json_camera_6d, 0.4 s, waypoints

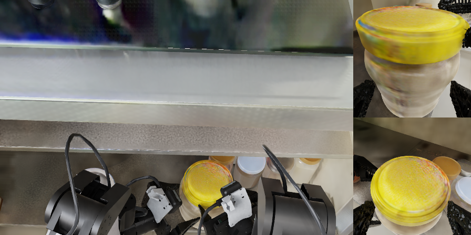R 96 186 979, -41 -47 78, 88 -42 21, 89. L 21 206 1042, 85 -25 47, 48 74 -47, 94. Camera 1099, 0 -52 -85
{"right": {"position": [0.096, 0.186, 0.979], "rotation": [-0.228, -0.772, -0.593, 0.881, -0.423, 0.212], "gripper": 0.089}, "left": {"position": [0.021, 0.206, 1.042], "rotation": [0.233, -0.624, -0.746, 0.478, 0.742, -0.471], "gripper": 0.094}}

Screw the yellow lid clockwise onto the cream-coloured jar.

{"right": {"position": [0.097, 0.189, 0.977], "rotation": [-0.228, -0.772, -0.594, 0.881, -0.424, 0.212], "gripper": 0.094}, "left": {"position": [0.017, 0.208, 1.041], "rotation": [0.233, -0.624, -0.746, 0.478, 0.742, -0.471], "gripper": 0.094}}
